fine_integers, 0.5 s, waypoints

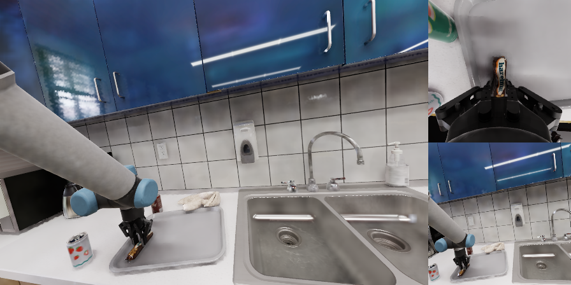R 456 140 32, 0 0 -100, 7 -100 0, 27. Camera 47 -309 429, 97 22 -11, 20 -97 -14
45570,14016,3180,-31389,-1052,-65,2725

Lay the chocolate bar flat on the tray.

45975,12477,6725,-31389,-1052,-65,0
